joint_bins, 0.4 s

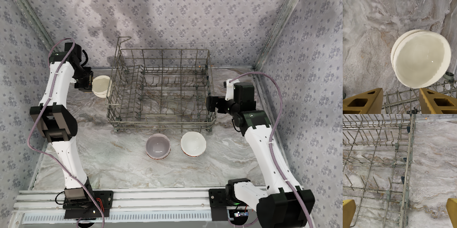R joints 5 65 59 -34 -5 6, 340 -257 235, 75 16 -64, 10 -99 -13, 93. L joints 3 127 128 -74 1 -86, 492 336 167, 30 1 -95, 95 0 30, 35. Camera -119 -48 902, 51 0 -86, -2 -100 -1

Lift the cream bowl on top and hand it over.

128 128 128 128 128 128 255 128 129 128 130 130 125 92
